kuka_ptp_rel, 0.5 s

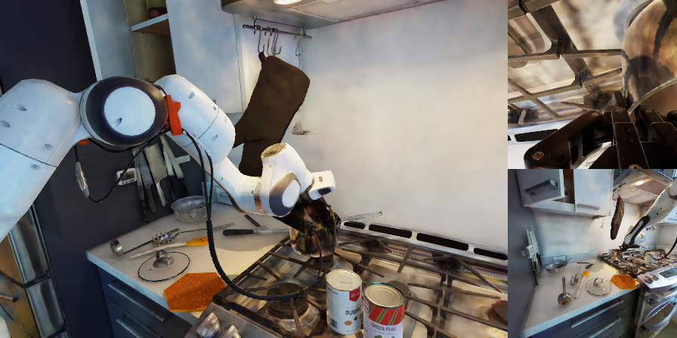R joints -16 41 -2 -98 -12 174 15, 775 -228 136, 53 -21 -82, 35 94 -1, 7. Camera 5 -572 564, 75 61 -26, 61 -78 -8

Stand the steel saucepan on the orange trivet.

PTP_REL {A1 -19.87, A2 -8.15, A3 22.02, A4 -7.51, A5 6.26, A6 -3.06, A7 -12.36}
GRIP(0.0)
